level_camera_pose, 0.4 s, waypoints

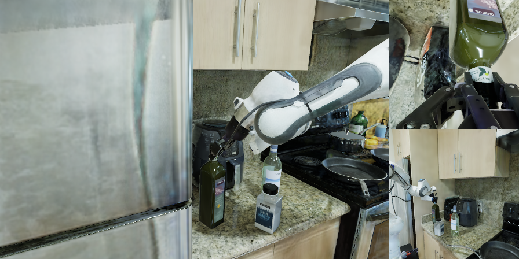R 70 278 747, -49 79 37, -60 0 -80, 29. Camera 575, 0 24 97, 100 0 0
R518570437451579537440500420029

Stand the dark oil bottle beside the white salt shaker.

R527570439453579540435500424000
